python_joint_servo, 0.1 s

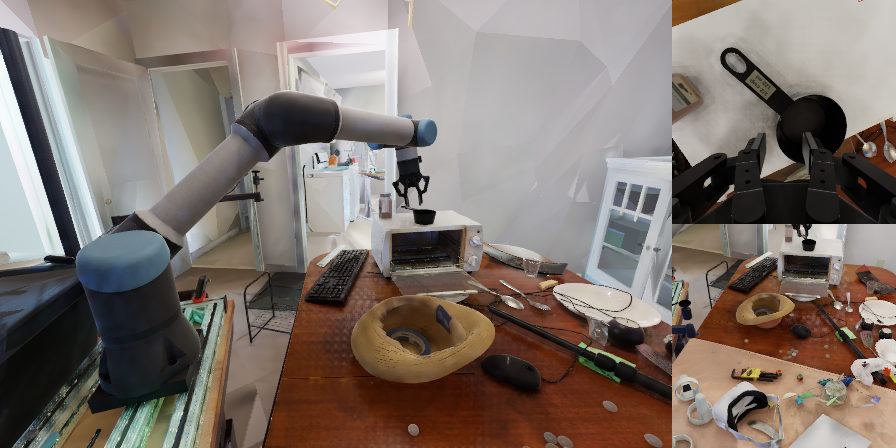R joints -159 -38 43 -101 -98 -36, 755 405 283, 14 -9 -99, 82 -54 17, 34. Camera 230 -480 492, 23 93 -27, 97 -26 -5
arm.servo_j([-2.767, -0.657, 0.756, -1.771, -1.704, -0.620])
arm.gripper.move(0.034)

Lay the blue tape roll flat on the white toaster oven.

arm.servo_j([-2.767, -0.667, 0.743, -1.761, -1.704, -0.620])
arm.gripper.move(0.035)
